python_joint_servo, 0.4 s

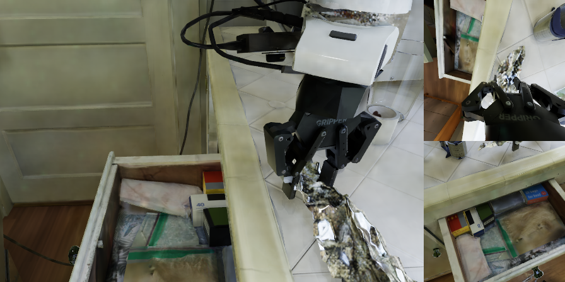R joints -17 24 -22 -110 10 129 58, 482 -375 39, -5 2 -100, 97 -22 -6, 51. Camera 214 -592 319, 42 72 -55, 86 -51 0
arm.servo_j([-0.298, 0.414, -0.386, -1.911, 0.176, 2.253, 1.018])
arm.gripper.move(0.051)

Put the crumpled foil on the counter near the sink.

arm.servo_j([-0.307, 0.454, -0.382, -1.875, 0.187, 2.237, 1.014])
arm.gripper.move(0.011)
